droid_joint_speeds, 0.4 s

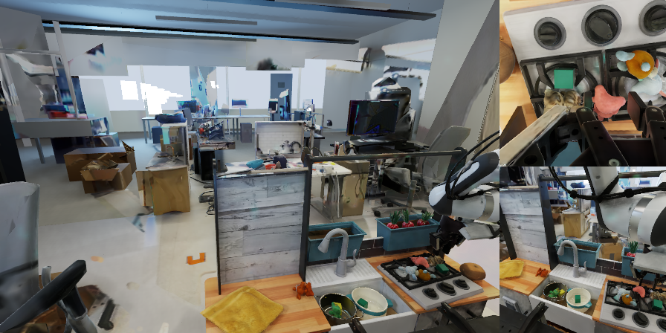R joints -40 55 8 -90 -8 152 -30, 612 -373 144, 14 -2 -99, -1 100 -2, 41. Camera -41 463 711, 95 -13 -28, -14 -99 0

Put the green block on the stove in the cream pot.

[-0.03, 0.09, -0.01, 0.19, 0.02, -0.10, -0.02, 0.56]
